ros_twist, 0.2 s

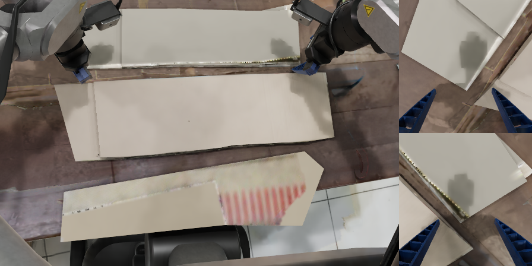R 460 -257 41, 5 7 -100, 83 -56 0, 93. L 431 277 42, 5 -7 -100, -83 -56 0, 93. Camera 159 202 845, 14 -23 -96, -4 -97 23

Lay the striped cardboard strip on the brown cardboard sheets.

right_twist: {linear: {x: -0.040, y: -0.005, z: 0.005}, angular: {x: -0.02, y: 0.03, z: 0.10}}
right_gripper: {position: 0.087}
left_twist: {linear: {x: -0.044, y: 0.000, z: 0.007}, angular: {x: 0.00, y: 0.00, z: 0.00}}
left_gripper: {position: 0.093}
